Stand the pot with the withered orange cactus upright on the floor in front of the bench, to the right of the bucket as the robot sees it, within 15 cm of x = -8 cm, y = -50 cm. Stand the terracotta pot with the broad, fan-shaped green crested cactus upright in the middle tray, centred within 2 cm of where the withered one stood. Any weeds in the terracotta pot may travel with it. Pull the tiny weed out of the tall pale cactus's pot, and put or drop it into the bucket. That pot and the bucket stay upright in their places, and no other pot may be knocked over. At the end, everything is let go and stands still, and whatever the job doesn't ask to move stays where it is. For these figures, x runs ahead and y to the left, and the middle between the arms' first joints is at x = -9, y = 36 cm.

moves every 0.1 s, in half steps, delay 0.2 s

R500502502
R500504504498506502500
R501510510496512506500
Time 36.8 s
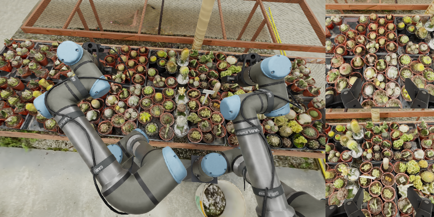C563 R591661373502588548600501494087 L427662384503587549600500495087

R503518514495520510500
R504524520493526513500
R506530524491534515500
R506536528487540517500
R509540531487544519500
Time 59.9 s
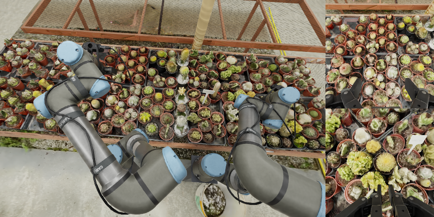C563 R651718373517591537581508441018 L427662384503587549600500495087

R339558565517422489500
R353548544517432489500
R378538526515444491500
R407526513511456493500
R442516505508472495500
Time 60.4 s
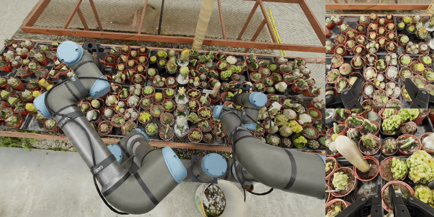C563 R616731390498584554600503500018 L427662384503587549600500495087

R474508500504488498500
R492504499
hold
hold
hold
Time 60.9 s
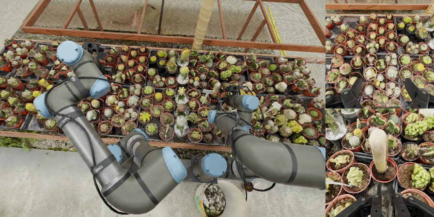C563 R606733391491582557599500516018 L427662384503587549600500495087

R500512506
R499520512
R497528518
R497520516
R499520516
R499518518
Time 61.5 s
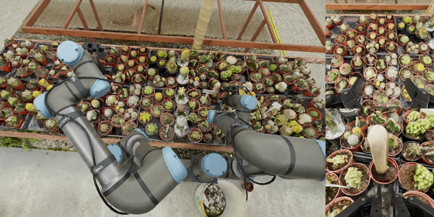C563 R605737393491582557599500516018 L427662384503587549600500495087

R497522518
R497518516
R499516514
R499516514
R499516514
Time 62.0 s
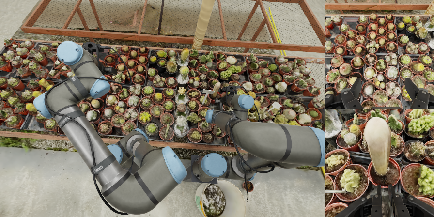C563 R605742397491582557599500516018 L427662384503587549600500495087

R499514512
R499510512
R499510510
R499506510
R501506508
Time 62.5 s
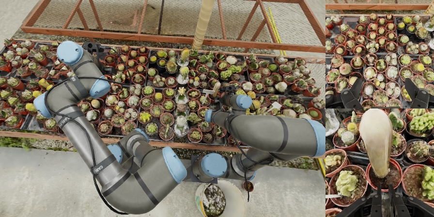C563 R605745399491582557599500516018 L427662384503587549600500495087

R499504508
R499508508
R499506508
R500506506
R500504506
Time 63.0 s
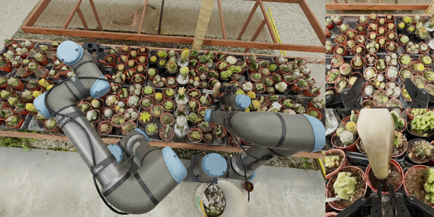C563 R604747401491582557599500516018 L427662384503587549600500495087

R500504506
R500502506
R500502506
R498502506
R498504506
